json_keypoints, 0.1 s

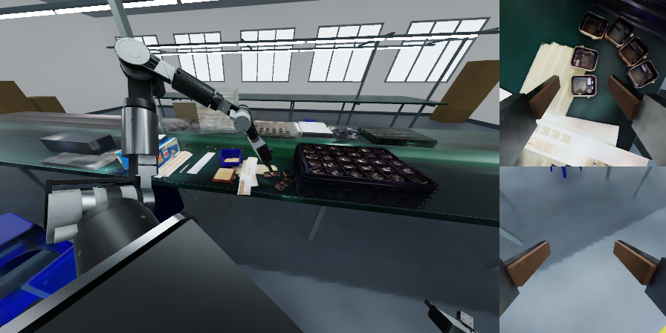R 711 -447 -342, 76 4 -65, 3 -100 -2, 74. L 619 342 57, 35 -23 -91, -55 -83 0, 57. Base. Head 40 33. Camera 114 36 437, 64 54 -55, 64 -77 0
{"right": {"points": [619.8, -451.1, -264.9, 710.1, -399.9, -341.2, 712.5, -493.8, -343.5]}, "left": {"points": [577.2, 369.9, 166.2, 597.9, 309.6, 57.4, 640.8, 374.0, 57.5]}, "base": [0.0, 0.0, 0.000], "head": [0.697, 0.575]}

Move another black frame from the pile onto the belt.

{"right": {"points": [619.9, -450.9, -264.8, 710.2, -399.7, -341.2, 712.6, -493.6, -343.5]}, "left": {"points": [577.8, 369.3, 146.5, 599.2, 309.7, 37.8, 641.0, 372.5, 37.8]}, "base": [-0.1, -0.1, 0.000], "head": [0.695, 0.574]}
